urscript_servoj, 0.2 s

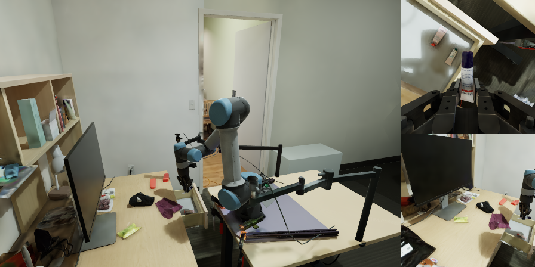R joints -243 -80 130 -131 -93 87, 287 -289 54, -10 11 -99, -50 85 15, 18. Camera 556 931 813, -27 -91 -30, -96 29 0
servoj([-4.2363, -1.4033, 2.2678, -2.2920, -1.6171, 1.5150])
rq_move(201)

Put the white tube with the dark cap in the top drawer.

servoj([-4.2391, -1.3855, 2.2666, -2.3030, -1.6164, 1.5188])
rq_move(255)
